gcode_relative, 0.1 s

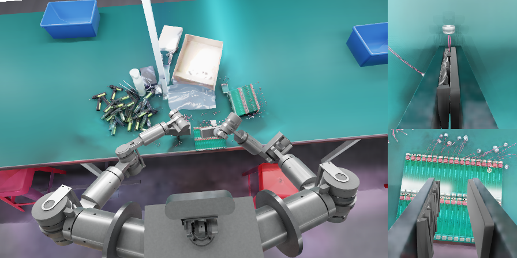R 512 -119 171, 55 5 -84, 9 -100 0, 19. L 545 87 16, 0 -1 -100, -7 -100 1, 1. Camera -105 10 1381, 46 -2 -89, -8 -100 -2

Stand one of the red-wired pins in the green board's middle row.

T1 G91 G1 X0.0 Y0.0 Z0.0 A0.0 B0.0 C0.0 S18.7
T2 G91 G1 X-0.2 Y-0.2 Z6.4 A0.0 B0.0 C0.0 S0.0
